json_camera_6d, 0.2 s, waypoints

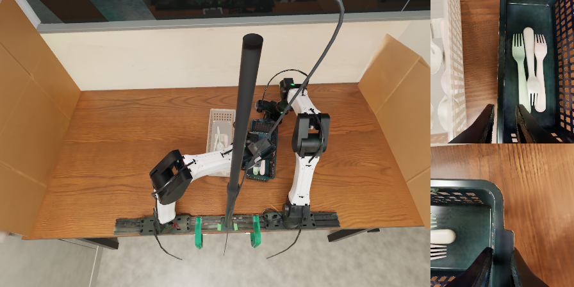R 237 -108 1100, -40 38 84, 18 -86 48, 17. L 138 50 961, 15 -5 99, 98 13 -14, 22. Camera 985, -1 -51 -86
{"right": {"position": [0.237, -0.108, 1.100], "rotation": [-0.900, -0.343, -0.271, 0.184, -0.859, 0.477], "gripper": 0.017}, "left": {"position": [0.138, 0.050, 0.961], "rotation": [0.118, -0.991, -0.066, 0.981, 0.126, -0.144], "gripper": 0.022}}

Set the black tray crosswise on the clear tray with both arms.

{"right": {"position": [0.237, -0.108, 1.100], "rotation": [-0.905, -0.329, -0.268, 0.175, -0.865, 0.471], "gripper": 0.012}, "left": {"position": [0.138, 0.050, 0.961], "rotation": [0.116, -0.991, -0.065, 0.981, 0.125, -0.147], "gripper": 0.021}}
